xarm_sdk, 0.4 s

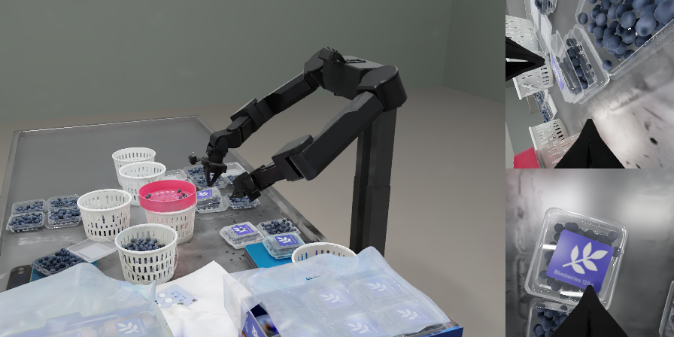R 475 -199 86, 26 3 -97, 9 -100 -1, 0. L 427 -69 79, 49 -62 -61, -39 47 -79, 0. Camera 997 1681 858, -33 -88 -34, -94 35 0
right.set_servo_cartesian([475.3, -199.3, 85.8, -179.6, -14.9, 5.2])
right.set_gripper_position(0)
left.set_servo_cartesian([426.8, -69.4, 78.6, -127.7, -0.7, -141.6])
left.set_gripper_position(0)

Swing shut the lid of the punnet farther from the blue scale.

right.set_servo_cartesian([465.1, -199.3, 65.4, -180.1, -14.1, 5.9])
left.set_servo_cartesian([413.0, -18.6, 107.0, -126.9, -0.3, -141.8])
left.set_gripper_position(3)
